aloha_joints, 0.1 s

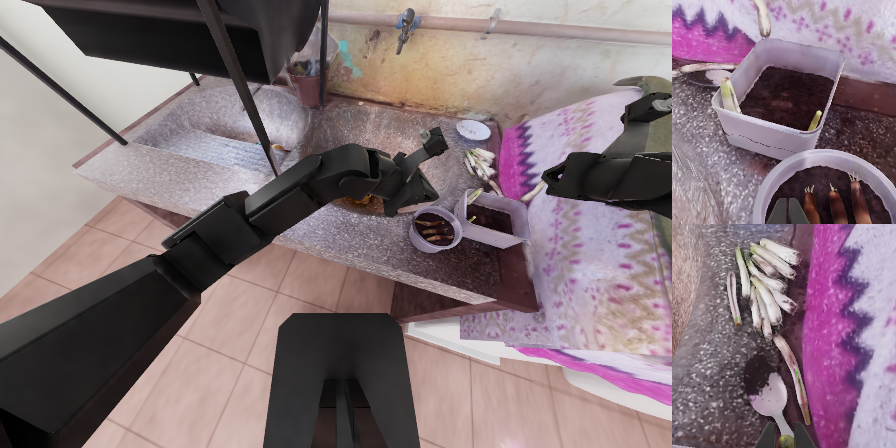R joints -83 82 99 -139 -101 -70 15, 475 -384 137, 73 -19 -65, -23 -97 2, 7. L joints 41 -11 -56 102 53 -24 -47, 441 -158 115, -2 -93 -38, -100 2 0, 1. Torso joints 60. Base. Camera 217 26 398, 50 0 -87, 0 -100 0
[0.715, -0.195, -0.984, 1.775, 0.927, -0.412, -0.818, 0.01, -1.450, 1.423, 1.734, -2.419, -1.757, -1.215, 0.267, 0.07, 0.060, 0.000, 0.000, 0.000]

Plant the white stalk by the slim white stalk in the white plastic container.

[0.715, -0.195, -0.984, 1.775, 0.927, -0.412, -0.818, 0.01, -1.397, 1.432, 1.724, -2.457, -1.784, -1.224, 0.113, 0.07, 0.060, 0.000, 0.000, 0.000]
